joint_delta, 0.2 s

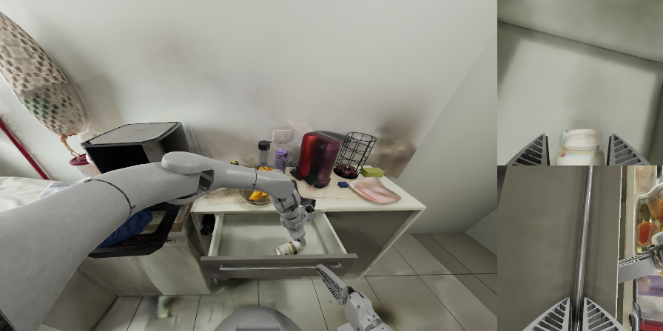R joints -107 -6 20 -109 -91 33 -26, 312 -239 -34, 91 33 -26, 25 8 97, 9. L joints -28 2 106 -78 -90 51 12, 444 -197 -52, 13 -33 -94, -95 -30 -3, 56. Base. Camera 57 26 605, 85 1 -53, 0 -100 -2

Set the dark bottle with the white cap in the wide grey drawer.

R500500500500500500500491 L486594470372431504612501 B500500500
